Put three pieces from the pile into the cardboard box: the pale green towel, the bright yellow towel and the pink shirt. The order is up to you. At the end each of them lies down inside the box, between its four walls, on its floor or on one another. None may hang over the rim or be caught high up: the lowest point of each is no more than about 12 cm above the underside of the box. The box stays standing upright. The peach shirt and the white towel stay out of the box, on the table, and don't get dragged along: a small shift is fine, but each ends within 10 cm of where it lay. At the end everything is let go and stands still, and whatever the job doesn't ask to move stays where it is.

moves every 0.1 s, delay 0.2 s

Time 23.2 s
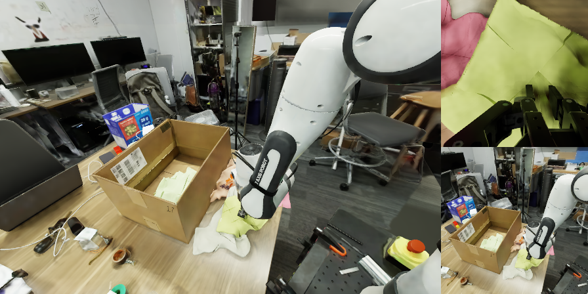C536 R519664352500600500458500409018e560501314

R501494500
R501489500
R501476500
R501463500
R502442499
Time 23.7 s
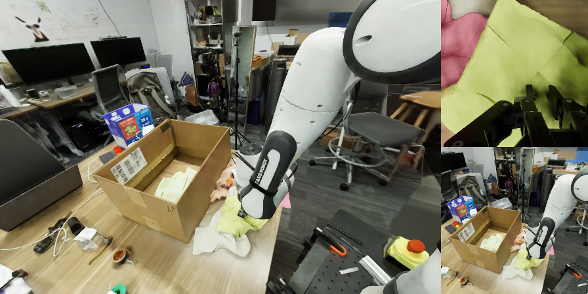C536 R519663353500600500458500409018e561500313

R504426495
R506413492
R508407489
R509414487
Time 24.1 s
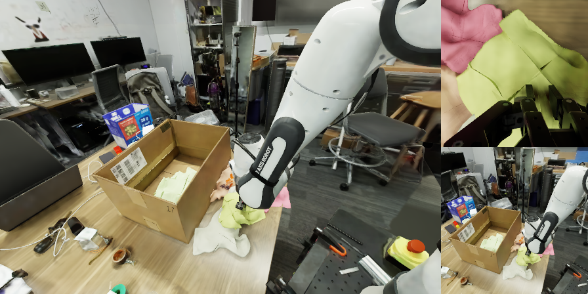C536 R517649356500600502457502410017e567493306

R510424485
R511449485
R510471485497498500490
R509487486497498500490
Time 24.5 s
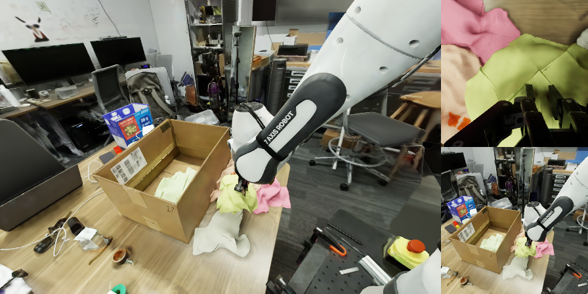C536 R517627356500600503456502410017e577484294

R508495487496498500490
R506496489497498500490
R505495490497498500490
R504494492498498500490
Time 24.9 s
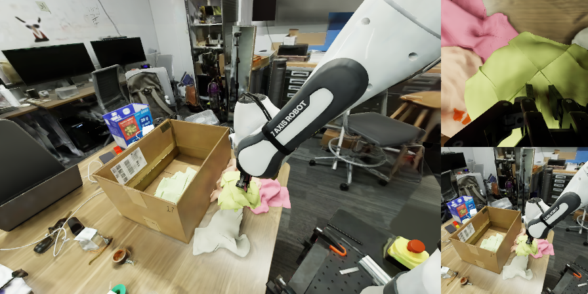C536 R518625354500600502456502410017e581483291

R503494494
R502495497
R501497498
hold
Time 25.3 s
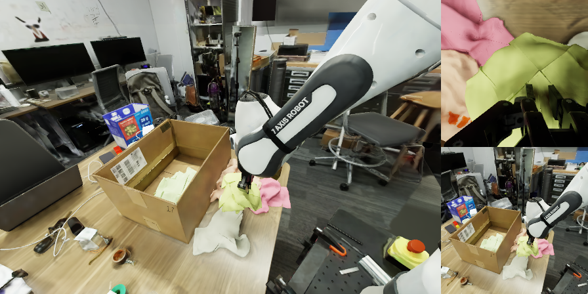C536 R519624352500600500457500410017e582482290

hold
R499502501
R499502501
R499502501
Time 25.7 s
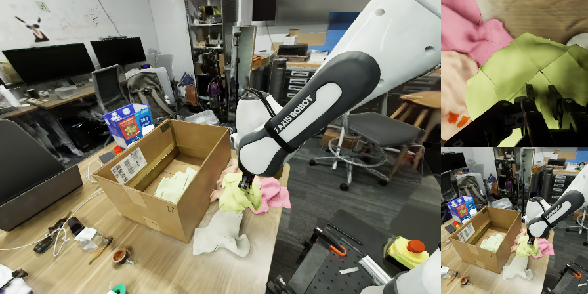C536 R520623352500600500457500410017e582482289

R499502501
R499502501
R499502501
R499502501
R499502501
R499502501
R499502502
R499501502
R499501502
R498500502
R498500502
R498499503
R498481502
R499462502
R500436500
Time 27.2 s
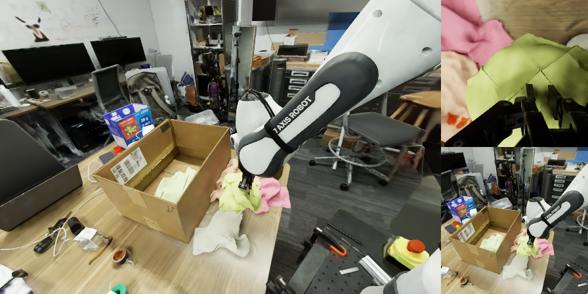C536 R519623352500600500457500410017e583481288

R503414497
R503399495
R503394492
R494398497
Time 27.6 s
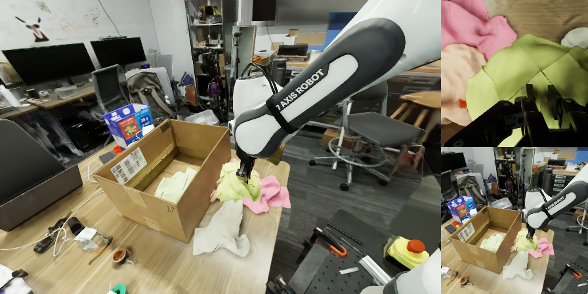C536 R518605355501600501456501410016e589480281

R484404504
R464424519500498502490
R448443532501499503490
R433469543501499504490
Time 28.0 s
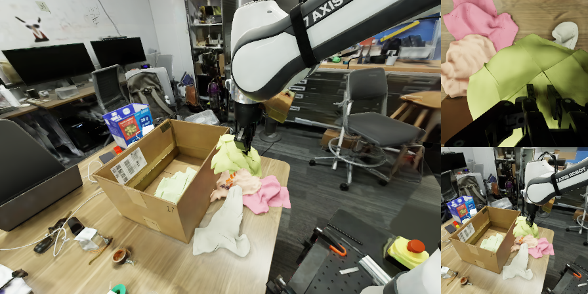C536 R514575357499600503456502410015e595479274

R424489550501500504490
R418501554501500504490
R414506557502501505490
R412506560504502505490
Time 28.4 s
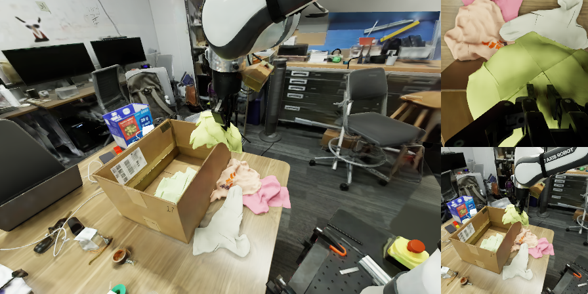C536 R496566370493600507458503409015e586481283

R412504561505502506490
R413510561506502505490
R415516562507502505490
R423536557505502503490
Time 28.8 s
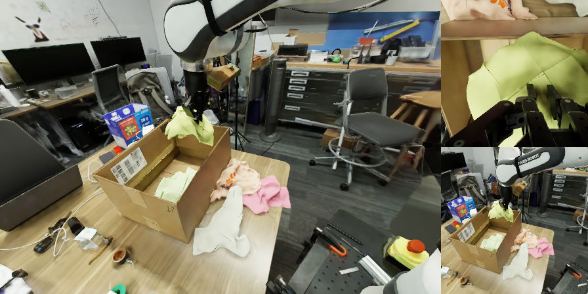C536 R472567385486599510458503409015e570489299

R429552552504502502490
R445571542502502499490
R457582533501502498490
R472588522500501497490
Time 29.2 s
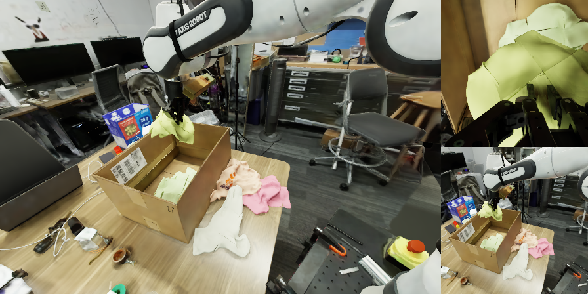C536 R453581399483598512458504409015e556503312

R482590515500501496490
R489589510500501496490
R493588508501501495490
R494586506501501495490
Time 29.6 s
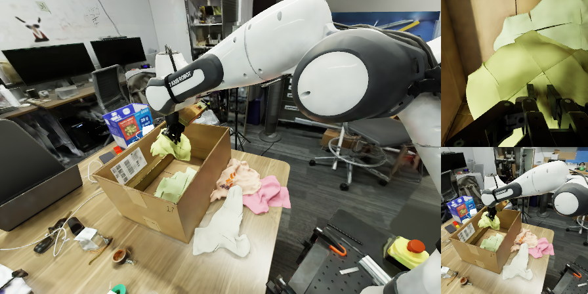C536 R447610402486599508458501409015e546519321

R494584506501501495490
R494572506501501496490
R494561507502501497490
R494544507503501498490
